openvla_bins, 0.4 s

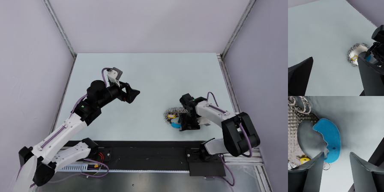R 219 175 977, 3 55 84, 2 83 -55, 48. L -63 -40 804, 69 -51 52, 72 41 -56, 85. Camera 952, -1 -52 -85

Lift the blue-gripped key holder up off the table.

128 132 135 128 128 129 143 128 128 128 128 128 128 255
